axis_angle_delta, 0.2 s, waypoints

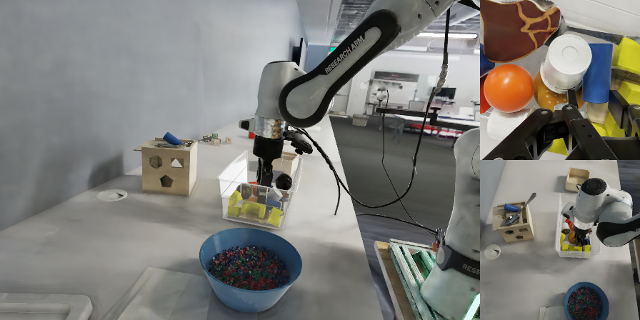R 469 -70 52, 4 0 -100, -28 96 -1, 38. Camera 355 626 359, 24 -93 -29, -96 -27 8

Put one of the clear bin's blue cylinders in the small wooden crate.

position: -0.1 0.4 -1.2; rotation: 0.86 -0.25 -0.45 1.2; gripper: 3.8
